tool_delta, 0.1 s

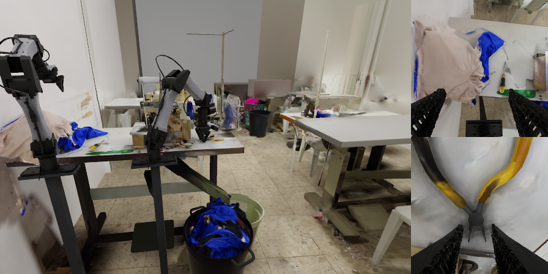R -18 453 1217, 0 100 0, 40 0 -92, 45. L -772 137 1083, -10 86 50, 98 -1 21, 94. Camera 466, 0 34 94, 100 0 0

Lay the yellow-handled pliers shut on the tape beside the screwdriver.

R499499500500500500455 L500500500
